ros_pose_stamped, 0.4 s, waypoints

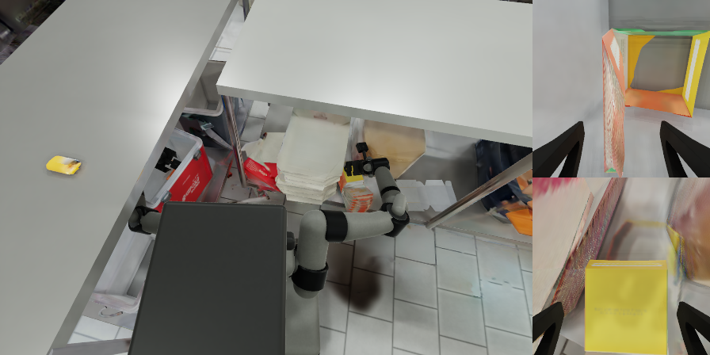R 493 -422 316, 46 19 -87, 21 -97 -10, 89. L 499 450 333, 28 -18 -94, -85 40 -34, 61. Camera -170 -43 1449, 47 3 -88, 3 -100 -2
right_pose: {position: {x: 0.4927, y: -0.4217, z: 0.3161}, orientation: {x: -0.962, y: -0.089, z: -0.248, w: 0.077}}
right_gripper: {position: 0.0893}
left_pose: {position: {x: 0.4989, y: 0.4503, z: 0.3335}, orientation: {x: -0.525, y: 0.833, z: -0.156, w: 0.073}}
left_gripper: {position: 0.0606}

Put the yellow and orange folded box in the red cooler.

right_pose: {position: {x: 0.4879, y: -0.4237, z: 0.3060}, orientation: {x: -0.960, y: -0.089, z: -0.256, w: 0.070}}
right_gripper: {position: 0.0897}
left_pose: {position: {x: 0.4875, y: 0.4590, z: 0.3202}, orientation: {x: -0.523, y: 0.842, z: -0.119, w: 0.061}}
left_gripper: {position: 0.0618}
